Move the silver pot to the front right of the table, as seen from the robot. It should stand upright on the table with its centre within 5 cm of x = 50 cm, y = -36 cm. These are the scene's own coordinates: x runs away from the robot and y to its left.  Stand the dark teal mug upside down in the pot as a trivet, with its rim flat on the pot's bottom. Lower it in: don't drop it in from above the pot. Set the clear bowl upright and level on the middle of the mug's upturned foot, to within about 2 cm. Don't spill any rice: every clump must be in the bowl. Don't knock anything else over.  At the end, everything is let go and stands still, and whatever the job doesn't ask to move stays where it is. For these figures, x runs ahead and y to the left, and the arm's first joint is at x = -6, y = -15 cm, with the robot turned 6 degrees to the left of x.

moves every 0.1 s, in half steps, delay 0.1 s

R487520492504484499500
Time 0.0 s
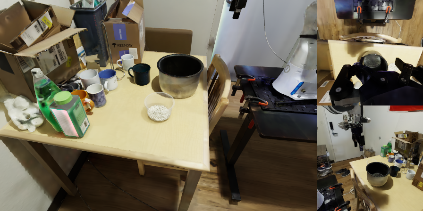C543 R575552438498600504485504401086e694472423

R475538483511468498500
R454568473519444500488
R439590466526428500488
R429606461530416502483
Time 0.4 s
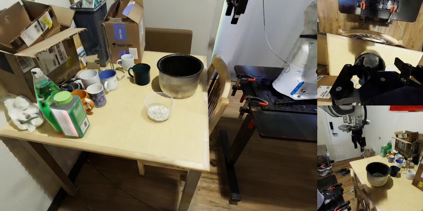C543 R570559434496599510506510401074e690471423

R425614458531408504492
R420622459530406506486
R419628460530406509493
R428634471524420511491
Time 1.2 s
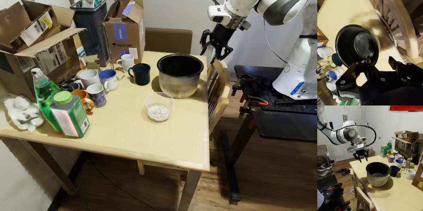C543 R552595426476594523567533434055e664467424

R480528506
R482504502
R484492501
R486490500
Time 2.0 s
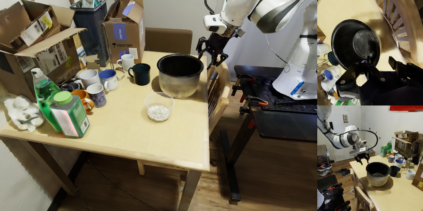C543 R550599426475594523569534436055e657467424

hold
hold
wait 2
R497528502
R493554504
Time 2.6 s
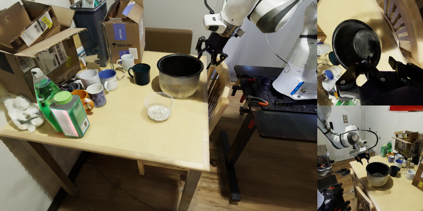C543 R550599426475594523569534436055e655468425

R489580509
R485598510
R482592509
R478580510
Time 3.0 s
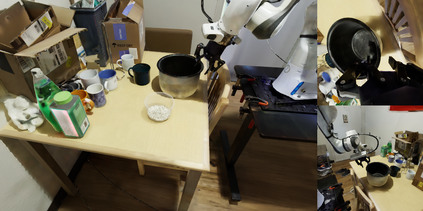C543 R549610428474594524569535436055e647469426

R481550508
R484526505
R489508505
R492498505
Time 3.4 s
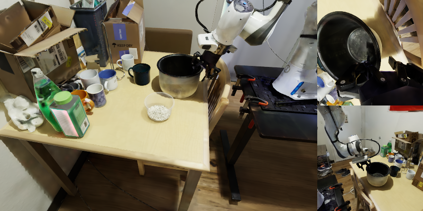C543 R547617428476594523569533436055e638472428

R495496508501502502460
R497496507501502502460
R499498506501500502460
R501498502500500500460
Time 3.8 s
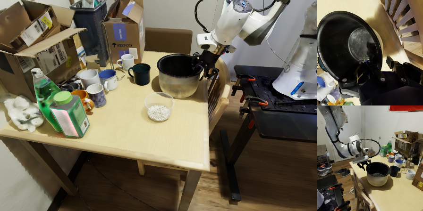C543 R547617429475594523568534435039e637472428

R502498499500500500466
R502500496500500500474
R505502497500500500483
R505502497500500500484
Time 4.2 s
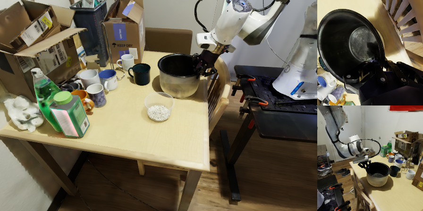C543 R546616429475594523568534435016e637472428

R506472498500500500484
R506442501
R500414529500516500490
R494388557503530501490
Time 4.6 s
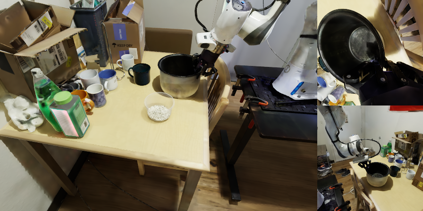C543 R546615429476595522567532433016e639471428

R486398602506550501490
R478416634506564501490
R470440656506574501490
R467462665503580501490
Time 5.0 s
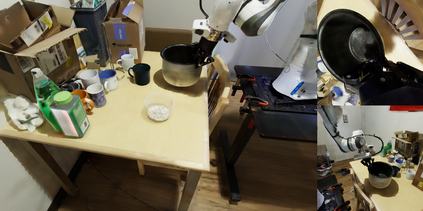C543 R545605444483594529546533418016e644470429

R461474664503584501490
R456484660500584500490
R455488654500584500490
R453490650499582498490
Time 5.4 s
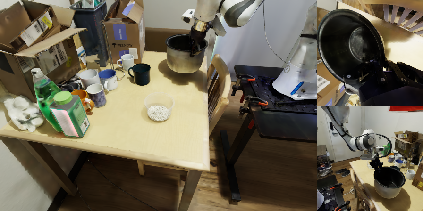C543 R542604468496594534508534406016e638472433

R459508620501566497490
R463528589501550497490
R472544549501530497490
R481550522498518497490
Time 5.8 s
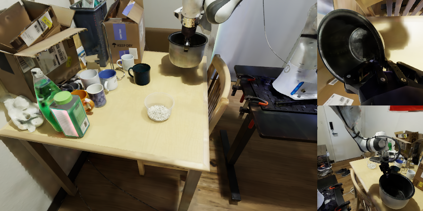C543 R538608483505594534482535408016e628477438

R485540510499510498490
R487528509
R485516510
R486510512
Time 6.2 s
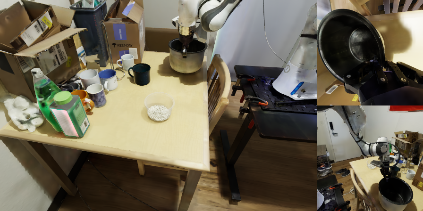C543 R538616483508594533479534408016e622481439

R487506513
R487506513
R489506512
R489506512
R489506512
R489506512
R492506510500500500529
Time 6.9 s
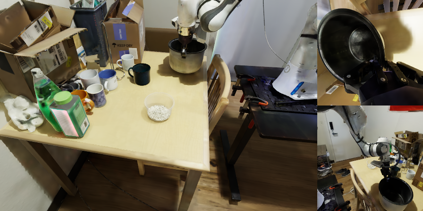C543 R537616483508594533478534409016e621481440

R497506507500500500529
R501506504499500498528
R503504498499500498520
R504498495499500498512
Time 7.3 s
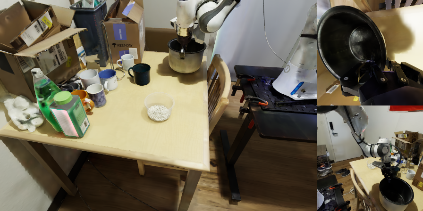C543 R536618485508594534478535409042e620482440

R504494495
R504492495
R506492494
R506492494
R506492494
R506492494
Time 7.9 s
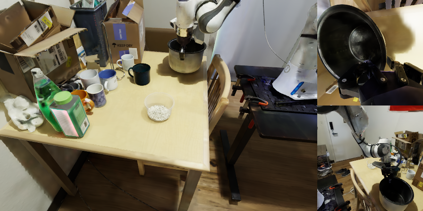C543 R535618485507594534478535409045e620483440

R507494496
R508496497
R509498499
R508500497
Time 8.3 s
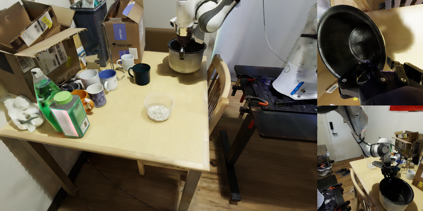C543 R536617485508594534478535409045e620482440

R508502497
R505502497
hold
hold
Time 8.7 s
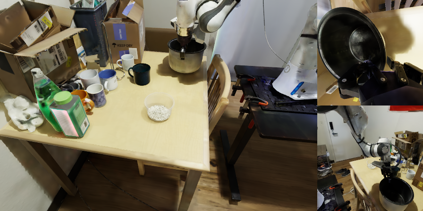C543 R537617484508594534478535409045e621482440

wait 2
R496472491
R494444480
R479406471496502501500
R462380467492504503500
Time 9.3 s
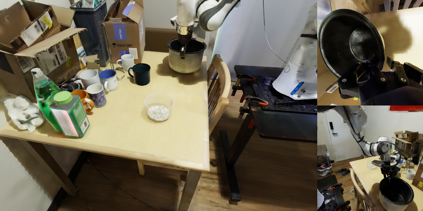C543 R536612482508594533478534409045e623480439

R419404472483510507500
R381440480474514508500
R355484487469518508500
R337518496467518507500
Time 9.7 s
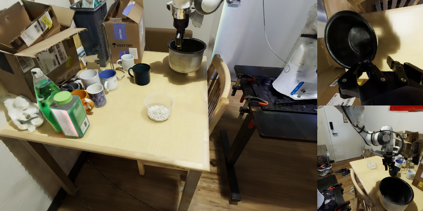C543 R525596477505597522471523407045e624480439

R331540501468520509500
R327548503468520509500
R332554502468520509500
R334556501469518511500
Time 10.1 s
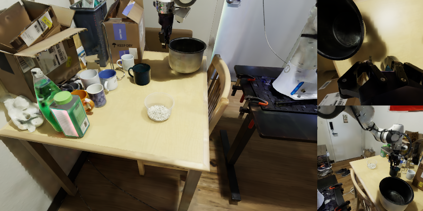C543 R505599475501600506461506408045e612490444

R348576501473516510500
R362596502476514511500
R398606502483510507500
R427606502491508504500
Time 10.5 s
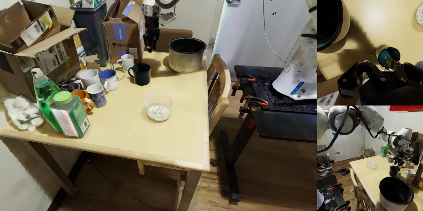C543 R487607474496600493454492411045e602504448

R453578505494504502500
R466548506
R473526506
R478516507
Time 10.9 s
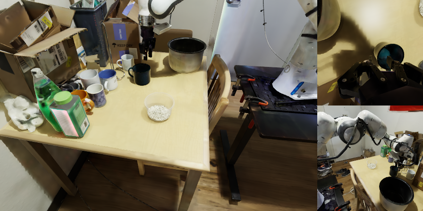C543 R484615473496599491453490412045e597512450

R483514507
R488518503
R492518503
R497512502
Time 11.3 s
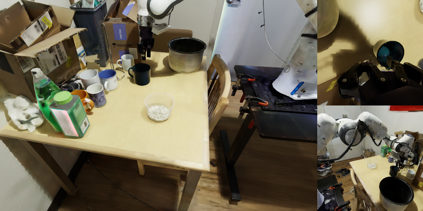C543 R482617474495599490453489412045e596514451

R500504500
hold
R503494498
R503494498
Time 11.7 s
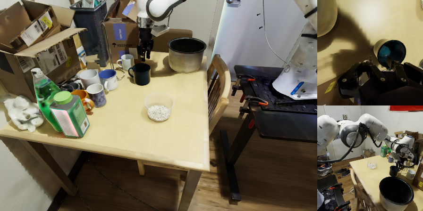C543 R481618474495599490453489413045e595516451

R503496498
R505498497
R503498498
R504498499
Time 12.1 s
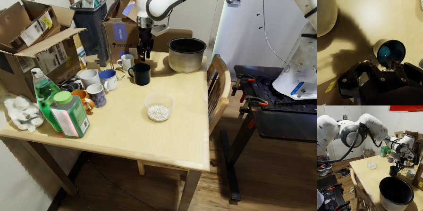C543 R481617474495599490453489412045e595516451

R504498499
R506498501
R506498501
R503518498
R502538496
R500560493
R494576494
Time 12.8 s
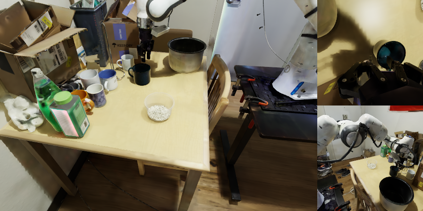C543 R482620473496599490453489412045e595517451

R488576496
R484572501
R482550505503502505500
R481530508503502505500
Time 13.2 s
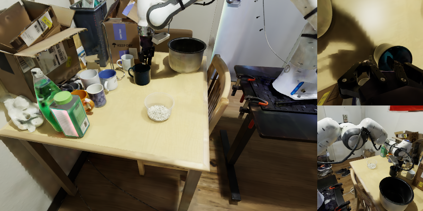C543 R483629471498599489453489412045e593520451

R479516509503502505500
R479508509504502507500
R478510507503502505460
R481512508503502505460
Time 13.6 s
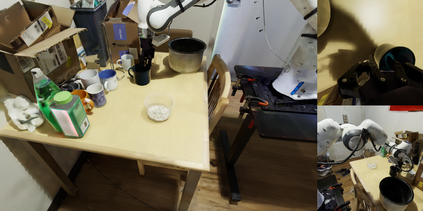C543 R483629472497599490453489412042e593521451

R484512505503502505460
R486512504502502503467
R492508503501502502476
R497502502500502500485
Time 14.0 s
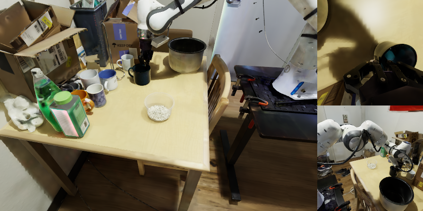C543 R481631472495599491453490412012e593522451

R502468499500498500491
R505436497500494500491
R527426475500466500491
R553418453500438500491
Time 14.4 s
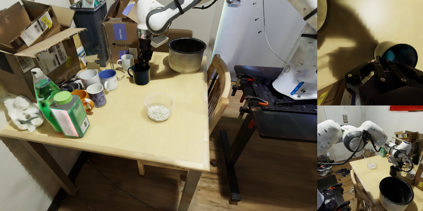C543 R480629472494599491455489411009e593521450

R583430429501412497491
R607444416501398494491
R622456413501390494491
R626464415501386497491
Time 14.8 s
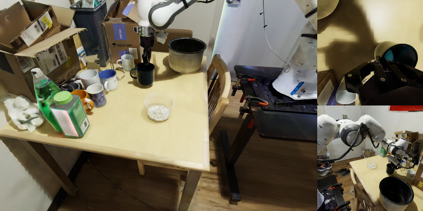C543 R487625462499599489496489401009e596513449

R627466420502384499491
R625466421502384499491
R623464422503384501491
R622462420503384501491
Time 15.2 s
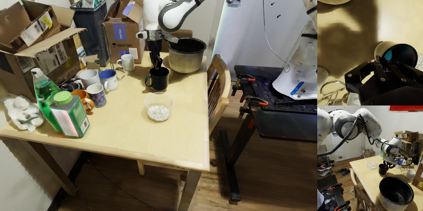C543 R500625450506599489548488413009e601504448

R622462423502384503491
R623464425502384503491
R617466433504390502491
R609468441504398502491
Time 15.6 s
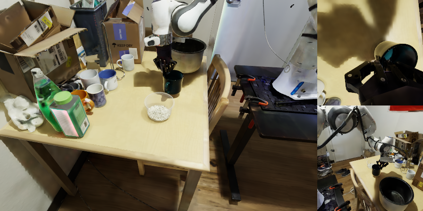C543 R513624438510599492586488450009e607496446

R586490460505422504491
R567510478505446504491
R549520494505466504491
R534522501504478502491
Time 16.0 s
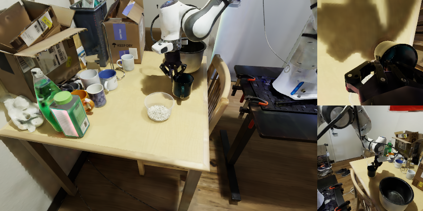C543 R521628432511599496596488476009e609493445

R522518505504484502491
R516516506504486502491
R512506507504488502491
R513502506504488502491
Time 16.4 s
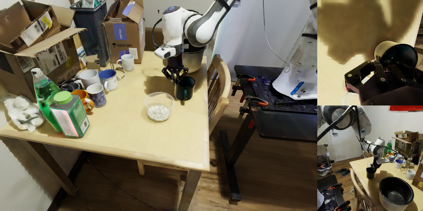C543 R522631432511599496597488478009e609493445

R513502506504488502491
R513502506504488502491
R513502506504488502491
R513502506504488502491
R515502505503490501527
R516502502500494500527
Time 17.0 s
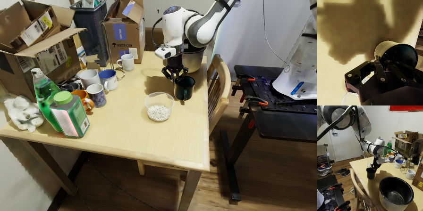C543 R522631432510599498598490481010e609493445

R516502502500496500526
R507496500500500500517
R499490498500500500509
R495486496
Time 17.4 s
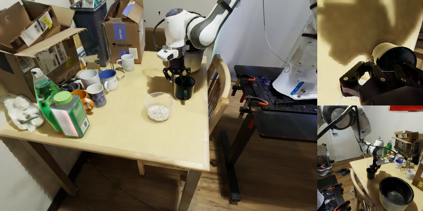C543 R525633433511599498598489483036e609493445

R495486496
R498488497
R499492498
hold
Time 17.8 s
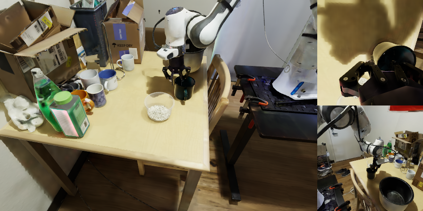C543 R524631433509600498598491484036e610493445

R504500499
R504502499
hold
hold
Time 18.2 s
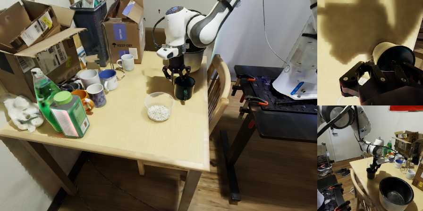C543 R524631433510599498598490484036e610492445

hold
hold
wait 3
R494472499
R492444498
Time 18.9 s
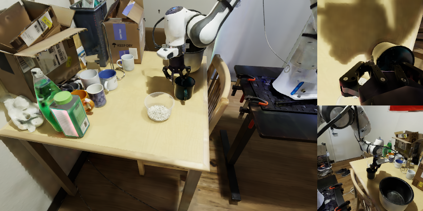C543 R524631433511599498598489483036e610492445

R493402490503498501500
R499370484508494502500
R522382443528484503500
R542406403545476504500
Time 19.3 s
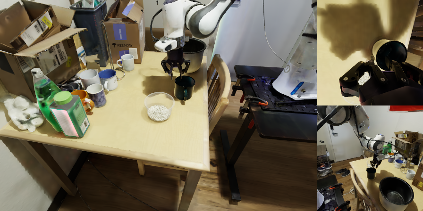C543 R522617430511599501598490484036e614487441

R558442373560470508500
R568470360567468511500
R563508387564472513500
R551538421558476515500
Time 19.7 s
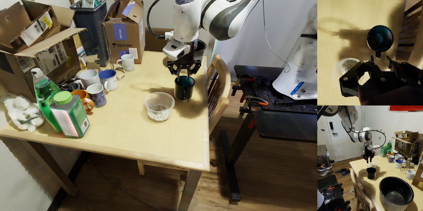C543 R531610407506595530600494497036e618482428

R529558474539484513500
R508572512523492509500
R494558528512496507500
R487540528506498506500
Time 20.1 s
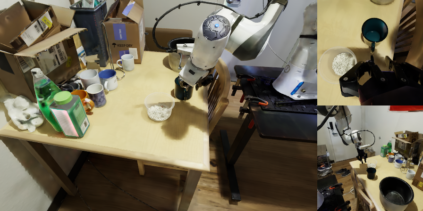C543 R536616403501589546600497503036e617484421

R484524513502498506500
R484514501500496507500
R483510497500496507500
R483510497500496507500
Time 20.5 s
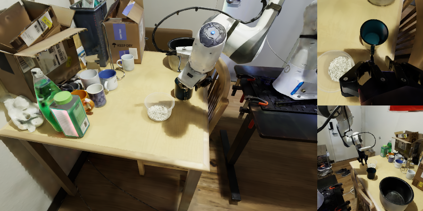C543 R536618405501589547600497502036e615485422

R486510497500496507500
R492510498
R497508499
R503504501
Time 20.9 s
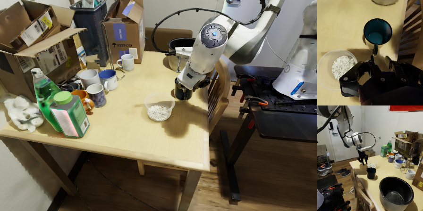C543 R534619405498589546600500504036e615485421

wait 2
R503498501
R503496501
R501496502
R501496502
R501496502
R501496502
R501496502
R498498501512504500500
R496502501526508500500
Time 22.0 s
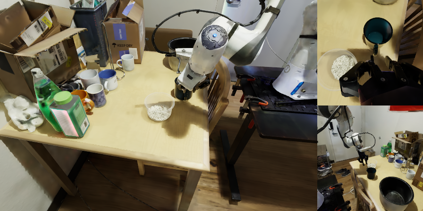C543 R534620405498588547600500504036e614486421

R494506502538510499500
R487514494545512499500
R483532497535510499500
R482546505524508496500
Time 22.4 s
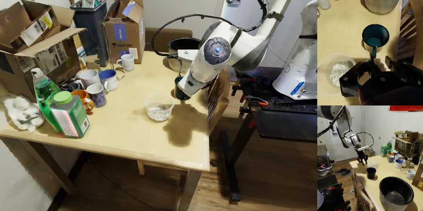C543 R535619405498579562600502501036e611489416

R483556521514506496500
R486556533509506496500
R489554541507506496500
R490556540503504498500
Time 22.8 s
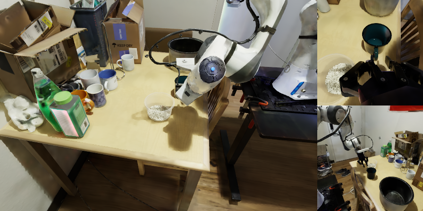C543 R534626409500575566600501499036e606494414

R490544525
R492532513
R494520502
R493514497
